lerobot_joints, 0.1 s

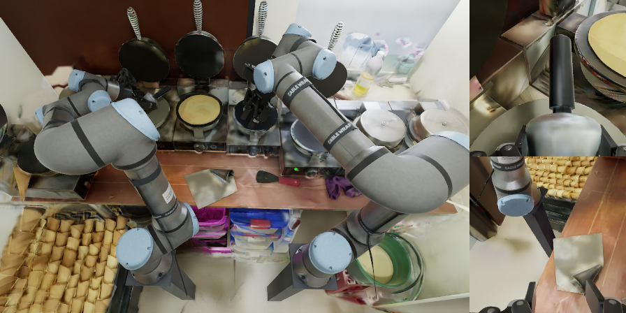R joints -59 -92 -87 -100 127 -85, 391 -41 376, -41 45 -79, 88 44 -21, 53. L joints -52 -105 -100 -68 43 93, 641 380 225, 42 -60 -68, -82 -57 1, 66. Camera -200 3 1018, 57 0 -82, 2 -100 2
{"right_j1.pos": -59.3, "right_j2.pos": -91.8, "right_j3.pos": -86.7, "right_j4.pos": -100.4, "right_j5.pos": 126.7, "right_j6.pos": -85.1, "right_grip.pos": 60, "left_j1.pos": -52.5, "left_j2.pos": -104.9, "left_j3.pos": -100.1, "left_j4.pos": -67.7, "left_j5.pos": 43.3, "left_j6.pos": 93.0, "left_grip.pos": 75}

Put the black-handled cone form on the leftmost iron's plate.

{"right_j1.pos": -59.3, "right_j2.pos": -91.8, "right_j3.pos": -86.7, "right_j4.pos": -100.4, "right_j5.pos": 126.7, "right_j6.pos": -85.1, "right_grip.pos": 60, "left_j1.pos": -52.4, "left_j2.pos": -105.2, "left_j3.pos": -100.0, "left_j4.pos": -67.6, "left_j5.pos": 43.1, "left_j6.pos": 93.1, "left_grip.pos": 62}
